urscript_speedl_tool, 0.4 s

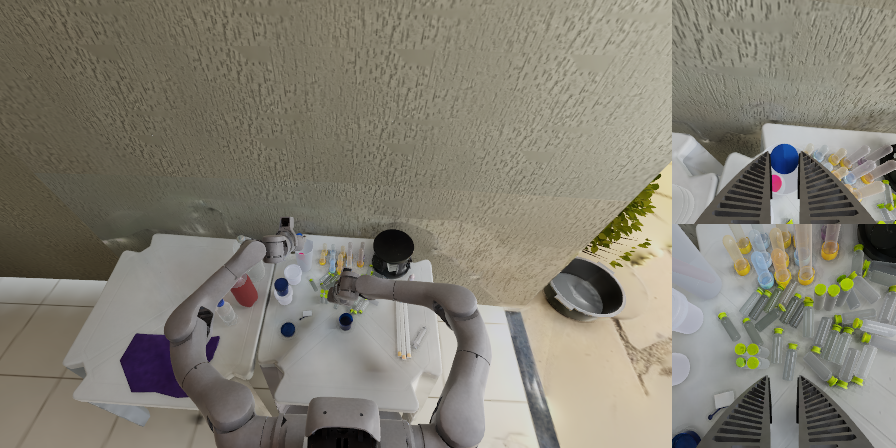R -15 1221 615, -13 94 32, 97 18 -14, 31. L -171 1047 809, 11 73 68, 99 -10 -6, 31. Camera 1317, -1 76 65, 100 2 0

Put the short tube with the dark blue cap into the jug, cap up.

speedl(in_tool([-0.005, 0.005, 0.025, -0.01, -0.02, -0.02]), a=5) # right
rq_move(185) # right
speedl(in_tool([0.001, 0.001, 0.003, 0.04, 0.01, 0.04]), a=5) # left
rq_move(199) # left
